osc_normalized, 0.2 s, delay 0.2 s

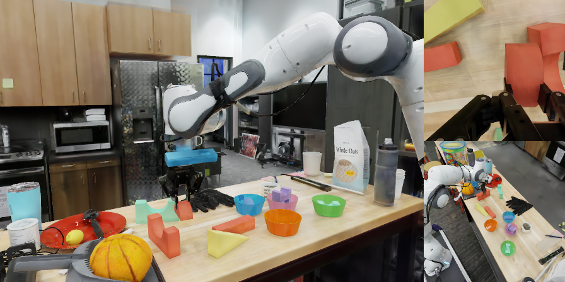R 602 216 127, 0 -1 -100, 33 94 -1, 31. Camera -79 663 440, 76 -63 -15, -64 -77 -2

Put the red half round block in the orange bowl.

[-0.001, 0.003, 0.002, -0.002, 0.001, -0.003, 0.99]
